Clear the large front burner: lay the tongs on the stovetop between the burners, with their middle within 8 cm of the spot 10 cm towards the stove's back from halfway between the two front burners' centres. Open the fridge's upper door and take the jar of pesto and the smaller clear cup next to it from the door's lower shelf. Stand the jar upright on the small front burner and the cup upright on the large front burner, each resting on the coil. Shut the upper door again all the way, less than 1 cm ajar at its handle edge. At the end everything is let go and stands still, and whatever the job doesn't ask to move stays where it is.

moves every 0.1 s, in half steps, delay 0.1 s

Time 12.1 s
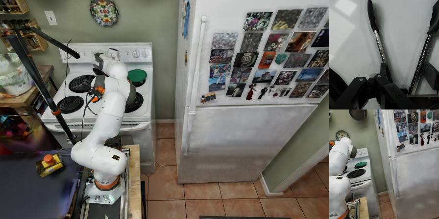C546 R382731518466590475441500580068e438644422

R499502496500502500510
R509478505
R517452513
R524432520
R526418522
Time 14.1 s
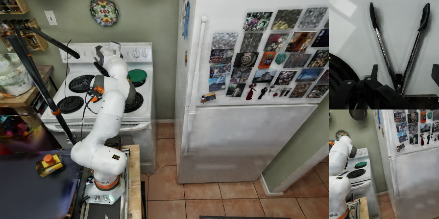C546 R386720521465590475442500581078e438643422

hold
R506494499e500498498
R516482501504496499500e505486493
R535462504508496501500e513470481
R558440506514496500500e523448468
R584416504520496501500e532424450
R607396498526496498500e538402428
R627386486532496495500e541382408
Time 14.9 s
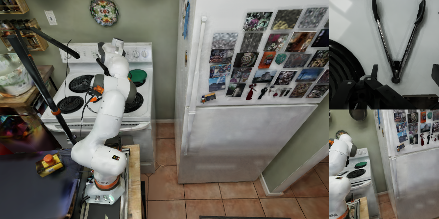C546 R394712524464591481440493580078e440639419

R646382475535498492500e537368386
R660382460538498487500e525360366
R673386442540500483500e510358348
R684392423541502477500e489362331
R692400404540504471500e467368319
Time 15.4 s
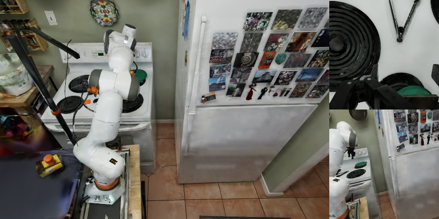C546 R425683524466594504438474574078e445620400

R697410383539506465500e439380312
R698420364538510461500e410396311
R699430346535512457500e380416314
R694438330533516454500e357436322
R689448313530518448500e336460338
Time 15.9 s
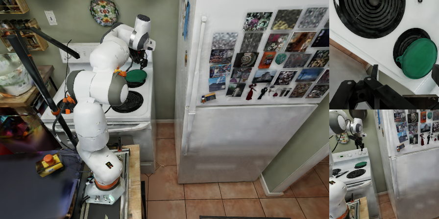C546 R464661506484594530436467570078e435604373

R679462302525522445500e313484360
R665474293520524442500e299508385
R653484285518526440500e294530410
R642490278514528439500e294550434
R627494275508530440500e298568458
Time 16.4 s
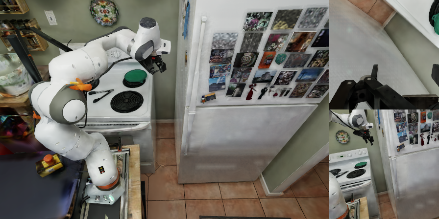C546 R497647473516588546436474573078e409602353

R611498276504530440500e310582480
R595502285500530443500e323590500
R580508295497530448500e343594517
R567512312494528452500e363594528
R554514330492526457500e384590534
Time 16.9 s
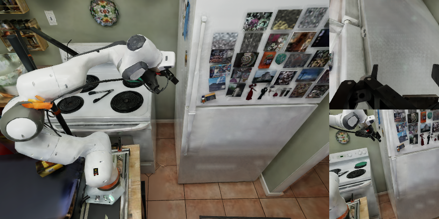C546 R514641438547576545443487581078e383613349

R542516355492524463500e407580536
R532518383491520471500e427568535
R525522412490516477500e448550529
R520524442491512483500e468534526
R519524460492510489500
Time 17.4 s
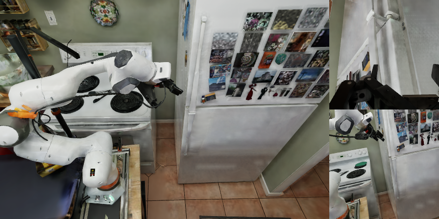C546 R518640421561568540449495586078e371622352

R519524470492508491500
R520524474491508493500
R520524474491506493500
R520524476491506493500
R517522479493506493500
